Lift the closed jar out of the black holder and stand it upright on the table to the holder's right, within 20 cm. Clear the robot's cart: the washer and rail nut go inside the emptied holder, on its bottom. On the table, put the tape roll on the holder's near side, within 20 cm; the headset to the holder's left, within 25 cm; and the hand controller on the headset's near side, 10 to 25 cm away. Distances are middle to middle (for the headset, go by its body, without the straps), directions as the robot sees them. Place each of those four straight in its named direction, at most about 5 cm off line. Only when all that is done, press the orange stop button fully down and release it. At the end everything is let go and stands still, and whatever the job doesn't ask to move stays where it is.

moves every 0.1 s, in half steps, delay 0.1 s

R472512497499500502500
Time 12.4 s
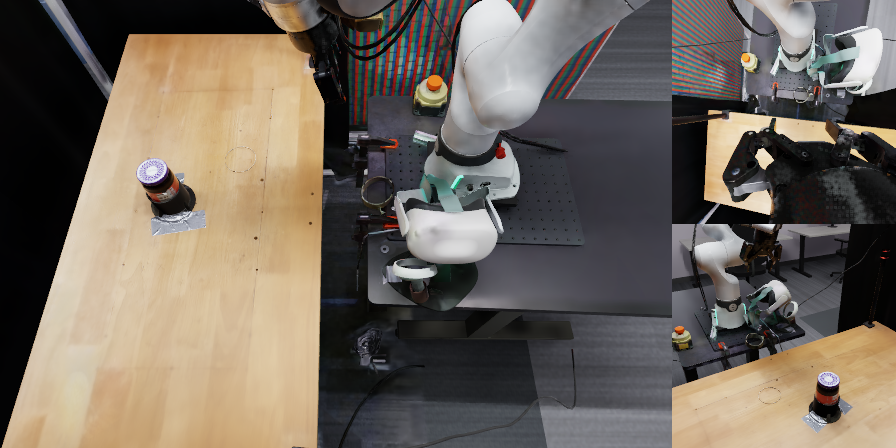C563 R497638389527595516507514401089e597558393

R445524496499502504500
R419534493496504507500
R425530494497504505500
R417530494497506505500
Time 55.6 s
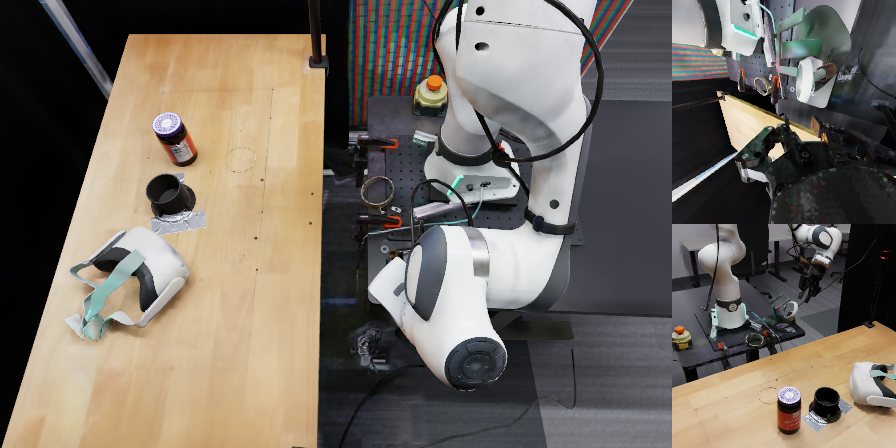C563 R521689321487579559502560420046e551558372

R531498484489510501500
R525498484491508502500
R523498485491506502500
R523498485491506502500
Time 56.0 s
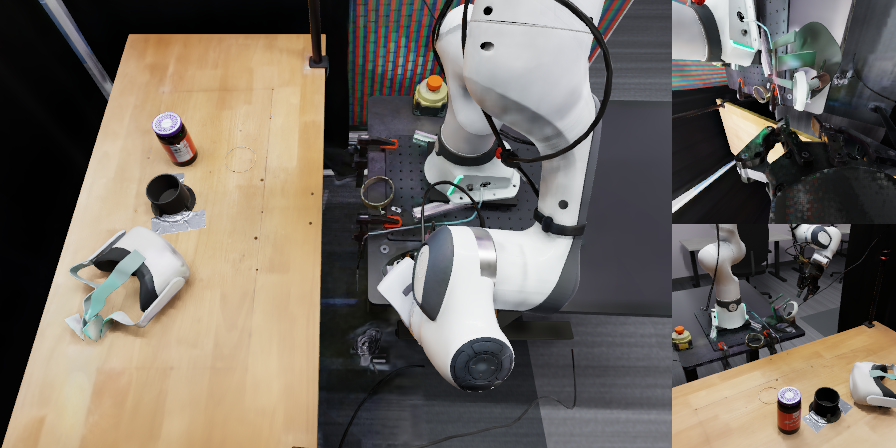C563 R526689320491581558500558419046e552558372

R522498487491506502500
R520498487491506502500
R513498489493506502500
R507498489493504502500
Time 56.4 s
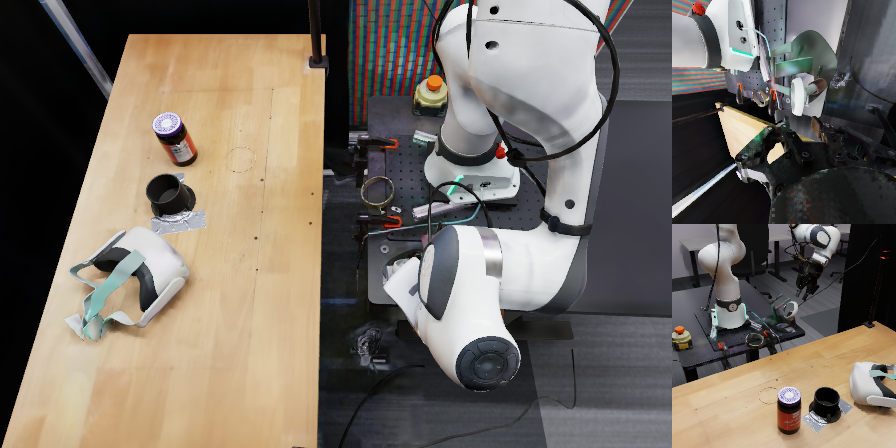C563 R529689319493581558499558418046e552557372

R505498489493504502500
R503498488493504502500
R503496490495504505500
R501496490495502505500
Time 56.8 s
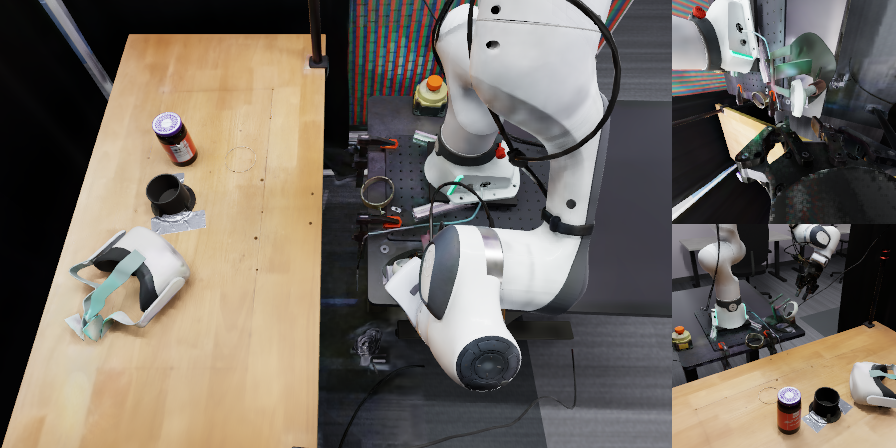C563 R529689319493582557498557418046e553557373

R500496492495502503500
R501498496
hold
hold
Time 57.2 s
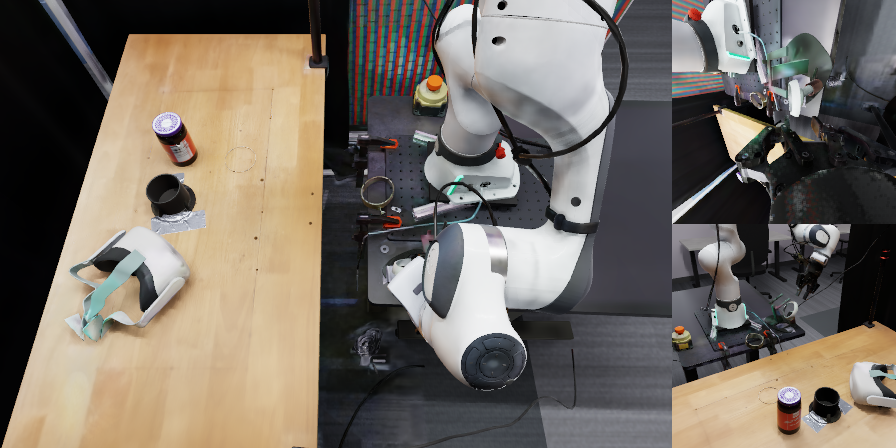C563 R530689318493583555497555417046e554557373

hold
hold
hold
hold
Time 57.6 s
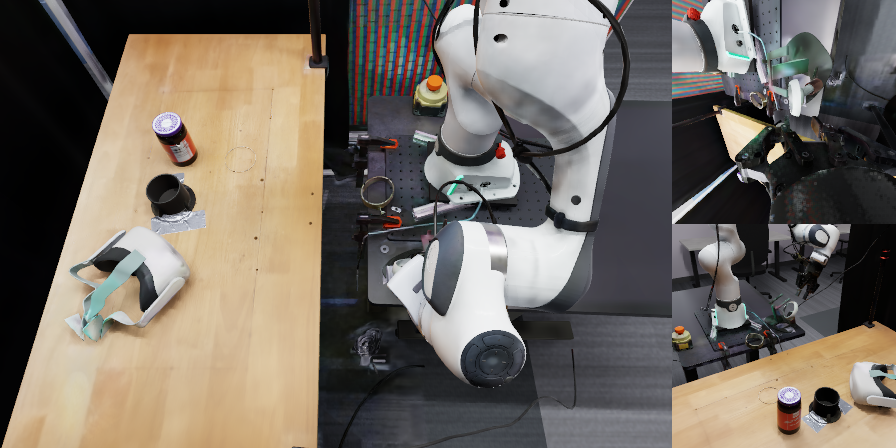C563 R529689318492583555496555417046e554557373

hold
R497520512502496499500
R492536523504492499500
R491540525504490499500
R487544525504490499500
R486542521504492499500
R485540517502492499500
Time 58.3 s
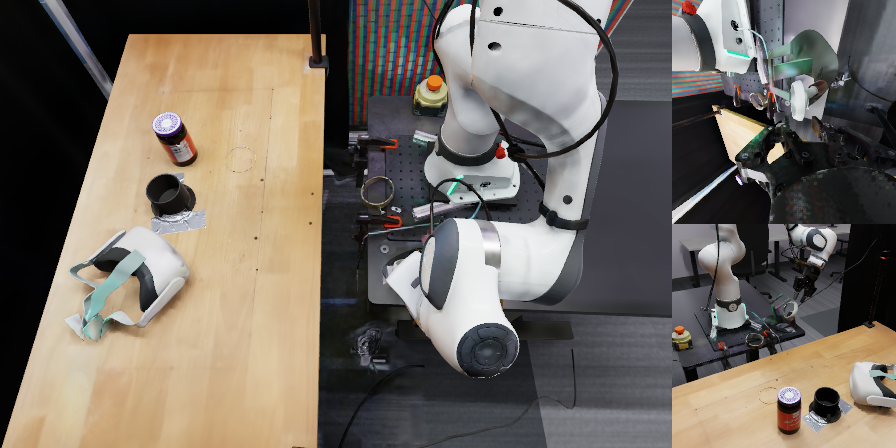C563 R530693322492582556498556417046e554557373

R486536513502494501500
R487530511502494501500
R487526509502494501500
R486526507
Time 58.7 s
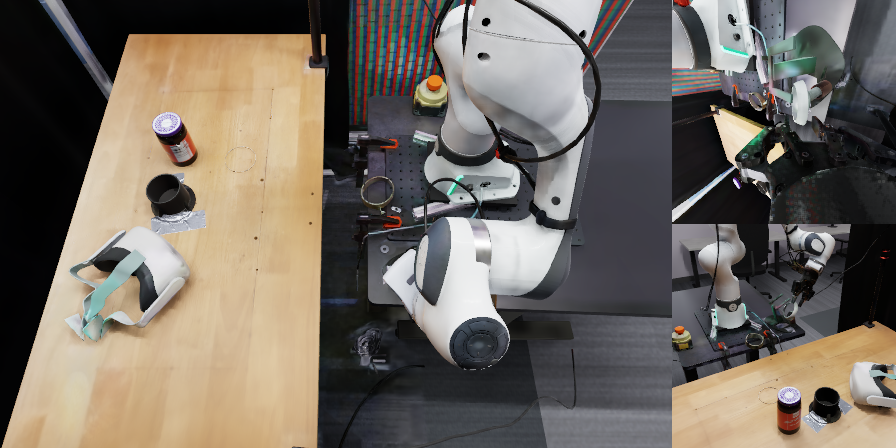C563 R529697325492582556499556417046e552557373

R486526507
R486526507
R486522505
R487516501
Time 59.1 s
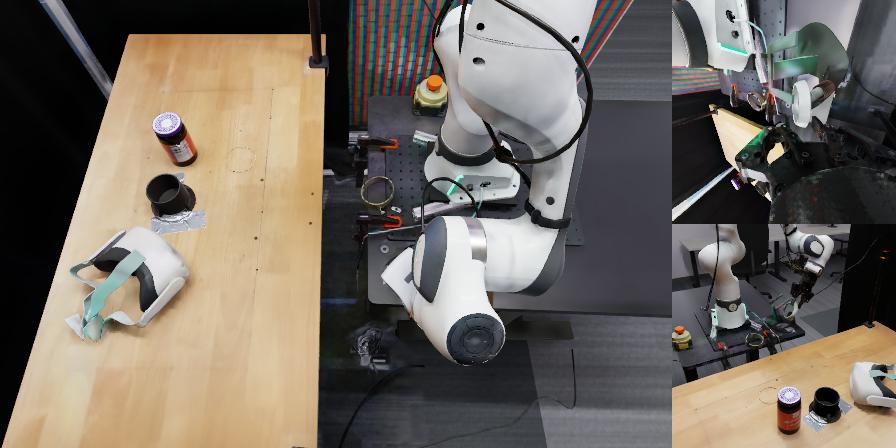C563 R529699327492582556500556417046e552558372

R488514497
R488512497
R488512497
R488512497
